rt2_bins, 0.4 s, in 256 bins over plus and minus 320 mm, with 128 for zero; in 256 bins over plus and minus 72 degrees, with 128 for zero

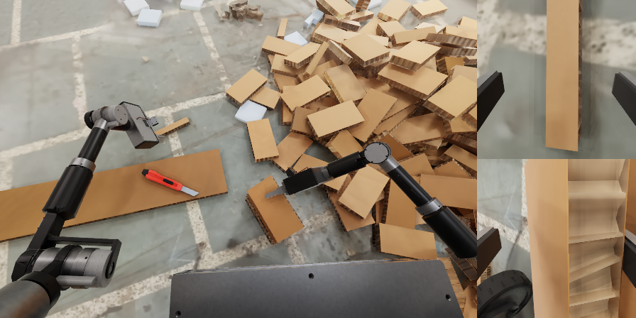R 396 5 157, -12 72 -69, 29 -64 -71, 61. L 699 419 66, 43 -24 -87, -84 -45 -29, 62. Camera 230 137 822, 40 -4 -92, -5 -100 2

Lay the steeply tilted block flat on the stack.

0 131 121 125 128 128 128 66 128 128 128 128 128 128 67
